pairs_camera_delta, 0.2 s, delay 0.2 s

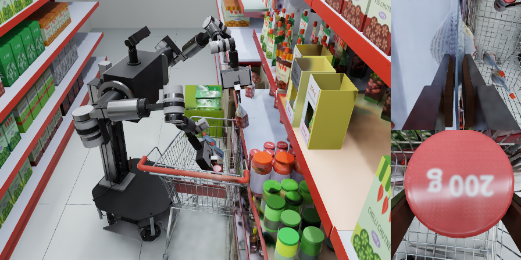R 104 219 1879, 48 71 51, -10 62 -78, 53. L 218 -148 1769, 17 87 47, -99 13 11, 5. Camera 1090, 0 -83 -56

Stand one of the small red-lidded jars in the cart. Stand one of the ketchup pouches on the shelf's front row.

R: position x=+1 y=+61 z=+50 rotation rx=+0.3 ry=-3.2 rz=-1.8 grip=-13 | L: position x=+65 y=+32 z=-20 rotation rx=-0.8 ry=-2.5 rz=-2.6 grip=-5
